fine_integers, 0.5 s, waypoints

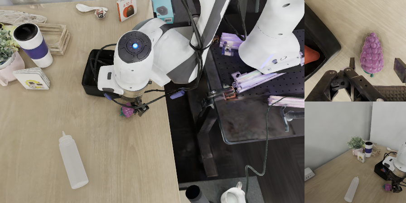R 498 152 58, 9 -15 -98, -57 80 -18, 66. Camera 468 526 757, -6 -47 -88, -99 12 0
49760,15158,5790,-9297,29432,-2730,6574

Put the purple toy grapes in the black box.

50818,15120,1768,-9270,29339,-2651,6571
